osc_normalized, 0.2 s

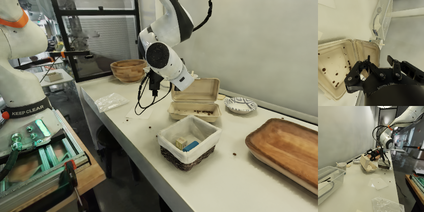R 587 -216 172, 79 39 -47, 40 26 88, 68. Camera 19 -688 405, 58 68 -46, 74 -67 -5

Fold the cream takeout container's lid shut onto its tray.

[0.036, -0.035, -0.017, -0.103, 0.199, 0.027, -0.59]
